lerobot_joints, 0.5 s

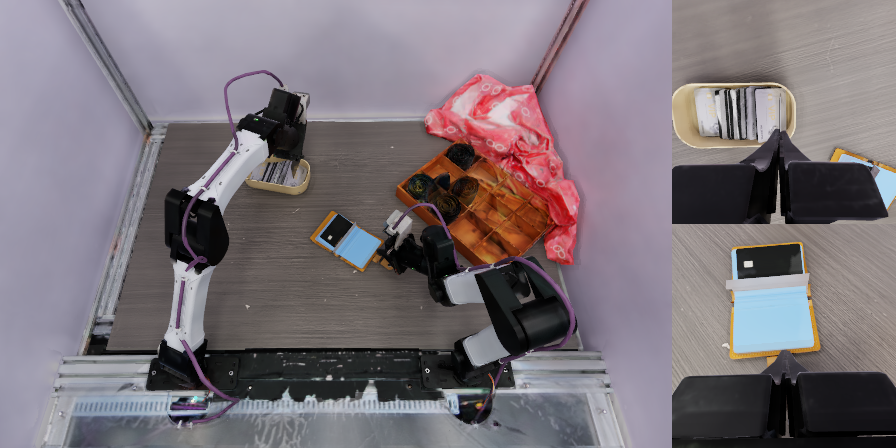R joints 18 86 16 43 -29 -14, 287 -129 36, 58 71 -40, 77 -63 -1, 0. L joints -24 131 124 -45 -5 -8, 520 84 131, 59 -17 -79, -25 -97 3, 1. Camera -158 -29 966, 49 1 -87, -1 -100 -2
{"right_j1.pos": 18.4, "right_j2.pos": 86.1, "right_j3.pos": 16.3, "right_j4.pos": 42.8, "right_j5.pos": -29.5, "right_j6.pos": -13.7, "right_grip.pos": 0, "left_j1.pos": -24.2, "left_j2.pos": 131.0, "left_j3.pos": 123.6, "left_j4.pos": -44.6, "left_j5.pos": -4.9, "left_j6.pos": -8.3, "left_grip.pos": 1}

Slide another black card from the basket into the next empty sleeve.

{"right_j1.pos": 18.4, "right_j2.pos": 86.1, "right_j3.pos": 16.3, "right_j4.pos": 42.8, "right_j5.pos": -29.5, "right_j6.pos": -13.7, "right_grip.pos": 0, "left_j1.pos": -23.6, "left_j2.pos": 121.2, "left_j3.pos": 104.8, "left_j4.pos": -35.2, "left_j5.pos": 11.4, "left_j6.pos": -13.9, "left_grip.pos": 0}
